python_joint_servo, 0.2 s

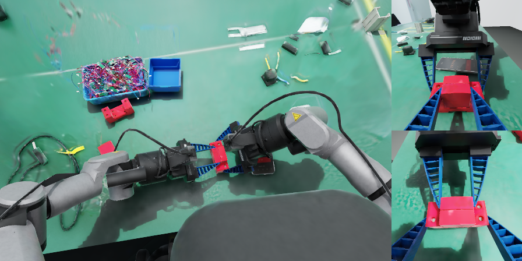R joints -27 -41 34 -84 92 -66 7, 311 -77 38, -10 68 -72, 99 15 1, 90. L joints -45 39 -89 -72 18 -37 66, 307 -45 59, 14 -96 -24, -99 -15 -1, 45. Camera 141 25 873, 30 -3 -95, -10 -99 0
right.servo_j([-0.468, -0.723, 0.597, -1.458, 1.611, -1.156, 0.128])
right.gripper.move(0.090)
left.servo_j([-0.788, 0.681, -1.560, -1.250, 0.321, -0.648, 1.151])
left.gripper.move(0.045)

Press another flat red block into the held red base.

right.gripper.move(0.054)
left.servo_j([-0.790, 0.680, -1.563, -1.252, 0.321, -0.637, 1.150])
left.gripper.move(0.006)
